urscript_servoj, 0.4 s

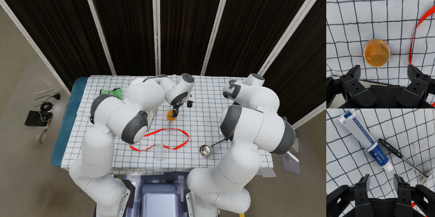R joints -21 14 -1 -125 3 122 41, 450 -424 125, -26 15 -95, -90 32 29, 44. L joints -32 26 -3 -111 11 129 3, 495 -65 110, -3 18 -98, -100 1 4, 85. Camera -116 -35 1184, 50 3 -86, 6 -100 0
servoj([-0.3688, 0.2491, -0.0135, -2.1805, 0.0567, 2.1334, 0.7093]) # right
rq_move(124) # right
servoj([-0.5601, 0.4472, -0.0501, -1.9399, 0.1974, 2.2452, 0.0521]) # left
rq_move(1) # left

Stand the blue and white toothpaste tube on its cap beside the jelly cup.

servoj([-0.4564, 0.2821, -0.0047, -2.1651, 0.1962, 2.1196, 0.3566]) # right
rq_move(122) # right
servoj([-0.5766, 0.1698, -0.0678, -2.2125, 0.1718, 2.2489, 0.0282]) # left
rq_move(0) # left
